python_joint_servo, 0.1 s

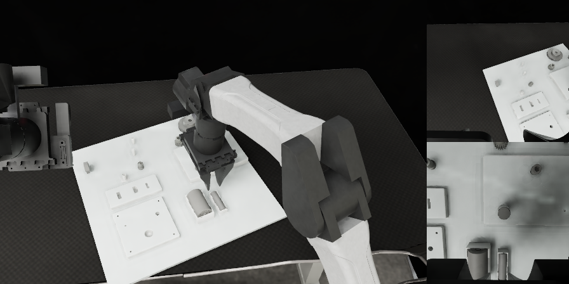R joints 29 130 117 -67 0 6, 386 -31 68, 17 9 -98, 39 -92 -1, 23. L joints 1 73 71 -41 1 1, 341 255 213, 74 0 -68, 0 -100 0, 74. Camera -114 1 711, 69 -4 -72, -6 -100 0
right.servo_j([0.509, 2.261, 2.044, -1.163, 0.005, 0.112])
right.gripper.move(0.023)
left.servo_j([0.016, 1.278, 1.245, -0.709, 0.010, 0.018])
left.gripper.move(0.074)

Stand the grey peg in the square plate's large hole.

right.servo_j([0.506, 2.229, 2.070, -1.213, 0.004, 0.100])
